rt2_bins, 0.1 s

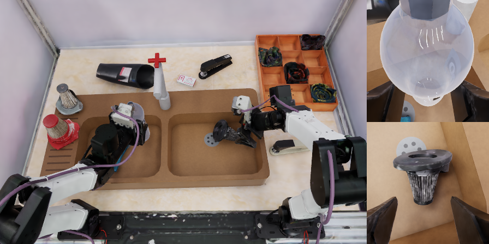R 296 -175 76, 23 75 -62, 96 -26 4, 74. L 318 166 108, 91 -32 -26, -33 -94 2, 55. Camera -167 -31 964, 49 4 -87, 0 -100 -5

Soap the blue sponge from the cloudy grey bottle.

0 128 128 128 128 128 128 34 128 128 128 128 128 128 125
